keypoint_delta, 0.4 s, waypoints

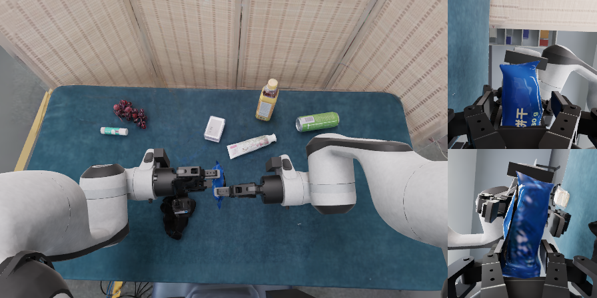R -9 666 153, -100 0 -6, -1 99 16, 39. L -24 661 187, 100 1 6, 0 -100 6, 65. Camera 880, 0 92 38, 100 0 0

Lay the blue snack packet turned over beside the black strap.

R500500500 L499503502500524496501474499
